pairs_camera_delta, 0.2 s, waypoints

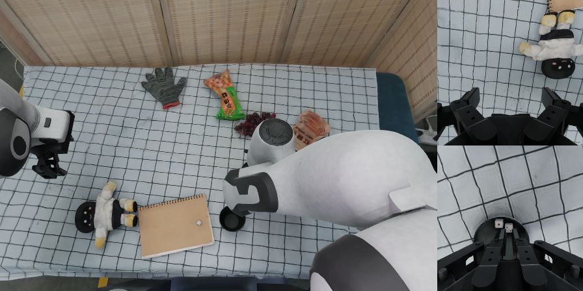R 116 95 873, 0 38 93, -38 86 -35, 9. L -394 27 725, 0 38 92, 1 92 -38, 85. Camera 874, 0 -38 -93

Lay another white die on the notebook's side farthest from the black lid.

R: position x=+0 y=-4 z=-9 rotation rx=+0.2 ry=+0.4 rz=+0.0 grip=-1 | L: position x=+0 y=+0 z=+0 rotation rx=+0.2 ry=-0.2 rz=-0.1 grip=+1
